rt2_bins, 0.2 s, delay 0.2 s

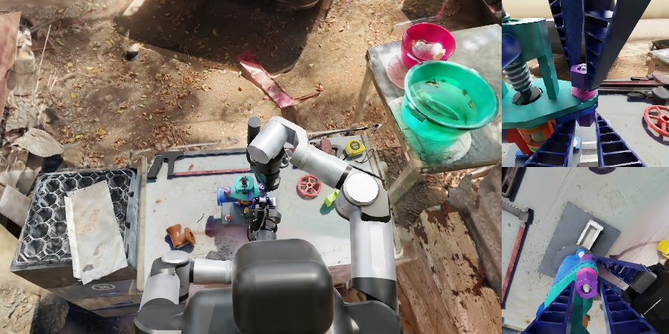R 440 -34 192, -1 1 -100, -88 -48 1, 32. L 429 -32 138, 98 -7 -18, -7 -100 0, 25. Camera 18 17 1204, 44 -1 -90, -6 -100 -2

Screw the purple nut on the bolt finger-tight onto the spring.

0 128 129 129 129 129 128 227 128 128 128 128 128 128 231
